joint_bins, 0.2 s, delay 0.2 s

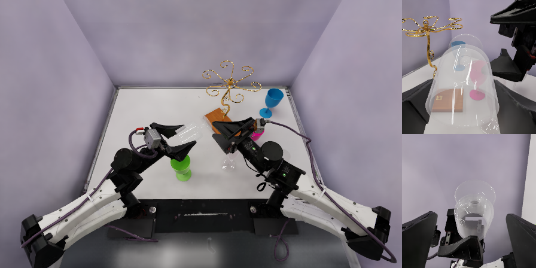R joints 52 45 37 11 14 83, 209 -48 345, 79 61 6, 11 -5 -99, 86. L joints -45 42 27 34 12 -6, 196 56 337, 52 -80 31, -84 -54 3, 67. Camera -110 10 853, 51 0 -86, 0 -100 0

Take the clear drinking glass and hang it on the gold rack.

125 140 133 134 126 130 255 128 128 128 128 128 128 156
